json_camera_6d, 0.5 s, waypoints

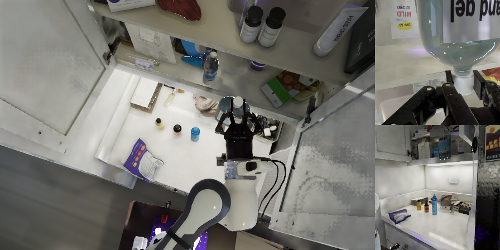R 146 -62 766, 1 -98 22, -100 -1 2, 29. Camera 1433, 0 -30 -95
{"arm": {"position": [0.146, -0.062, 0.766], "rotation": [0.021, 0.216, 0.976, -1.000, -0.009, 0.023], "gripper": 0.029}}

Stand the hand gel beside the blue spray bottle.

{"arm": {"position": [0.153, -0.035, 0.857], "rotation": [0.006, 0.244, 0.970, -1.000, 0.012, 0.003], "gripper": 0.000}}
